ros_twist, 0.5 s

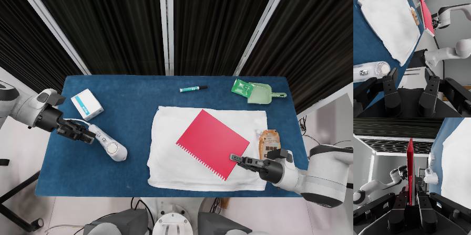R 315 -210 185, 28 96 7, 8 5 -100, 11. L 354 296 231, -28 -83 -48, -47 -32 82, 55. Camera 189 -5 858, 38 1 -93, 5 -100 1

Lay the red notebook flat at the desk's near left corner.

right_twist: {linear: {x: 0.068, y: 0.094, z: 0.027}, angular: {x: -0.02, y: 0.02, z: 0.46}}
right_gripper: {position: 0.000}
left_twist: {linear: {x: 0.022, y: -0.063, z: -0.007}, angular: {x: -0.26, y: 0.25, z: 0.26}}
left_gripper: {position: 0.055}
